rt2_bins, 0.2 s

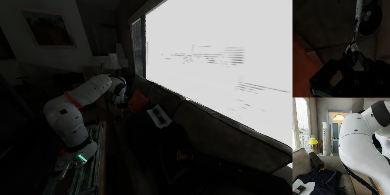R 295 618 48, -5 23 -97, -99 9 7, 38. Camera 270 -455 794, 31 82 -48, 93 -36 0

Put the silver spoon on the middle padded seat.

0 128 129 107 128 129 128 254
